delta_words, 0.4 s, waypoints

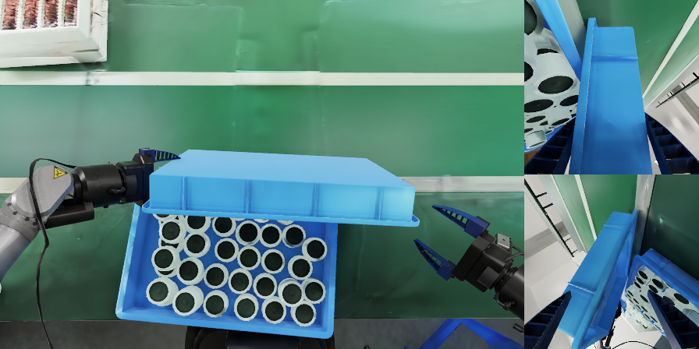R 374 727 56, -57 50 65, -9 75 -65, 100. L -200 798 190, 69 66 29, 4 -44 90, 76. Camera 978, 1 97 23, 100 -2 0

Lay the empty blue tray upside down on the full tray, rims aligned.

R left 3 down 6 away 39 tipnear 10 ccw 3 tipleft 2 open 1 L right 0 tipaway 0 close 41
